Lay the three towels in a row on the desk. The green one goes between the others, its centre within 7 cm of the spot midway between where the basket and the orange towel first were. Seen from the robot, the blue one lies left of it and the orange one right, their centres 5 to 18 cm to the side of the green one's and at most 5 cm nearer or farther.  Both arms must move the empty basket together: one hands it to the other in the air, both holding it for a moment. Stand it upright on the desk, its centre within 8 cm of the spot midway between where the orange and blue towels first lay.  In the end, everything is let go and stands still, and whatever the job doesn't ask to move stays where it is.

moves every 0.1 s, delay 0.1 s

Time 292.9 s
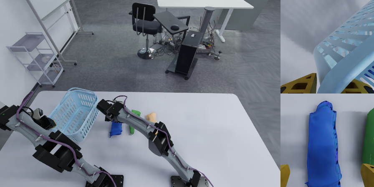C550 R466692356495590543600508495083 L384670329505593536576473559018

R569428474502510507488 L564486501501500500490
R573440475502511507485 L568488501501500500490
R571446476502511507491 L570490502502500501490
R569448475502510507489 L569495502
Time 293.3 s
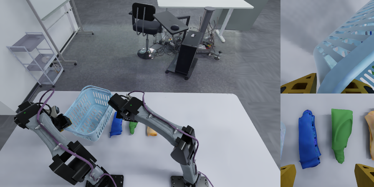C550 R487670347493589545598515486066 L408665329507592538579471555018

R569447474502510508493 L568498502501498500490
R568450473502509507500 L565499503501496500490
R567454472501508505500 L563500505501495501490
R558462474500506503500 L562500506502494501490
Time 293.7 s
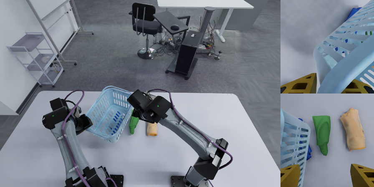C550 R508653339490586549594524477057 L436664328512592538582470548018

R551470477499505502500 L561499508503492502490
R539478482498503501500 L555498511503490502490
R530480486 L551497515504488502490
R518483491 L539497518505486502490
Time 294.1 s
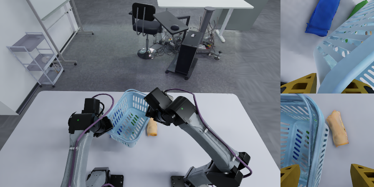C550 R521645334492587549592525472057 L459664325515592535586470542018

R510485494502499502500 L533496520507485503490
R506487496503498502500 L522497522507486503490
R505487498503498502500 L515496525507487503490
R505487498503498503500 L506495526508488502490
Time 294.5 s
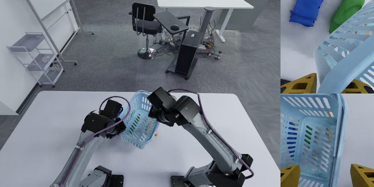C550 R524644332493588547592524470057 L475665324514593533585472544018

R505487498503498503500 L501493526509490502490
R504488499503499502500 L499491525509492502490
R502491500503499502500 L499492524509494502490
R501496501 L499492523509495503490
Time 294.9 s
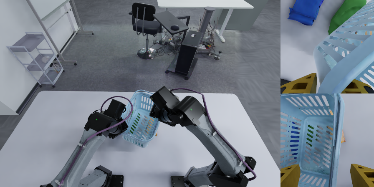C550 R525641331490587549592527471057 L476665324512593533582472549018

L499492523509496503490
R499502501 L499492521508497502490
R499502501 L500491517507498501490
R499502501 L500491511506499500490
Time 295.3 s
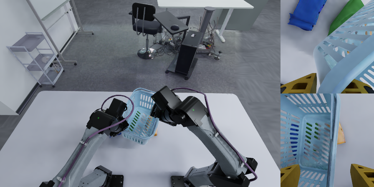C550 R526641331490586550592527472057 L476665328509593537582472550018

R499502501 L500493506504499500490
R499502501 L500497502
R499502501
R499502501
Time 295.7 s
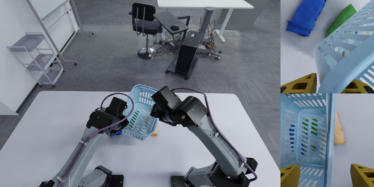C550 R526641331490586550592527472057 L476664330508591541581470550018

R499501501
hold
hold
hold
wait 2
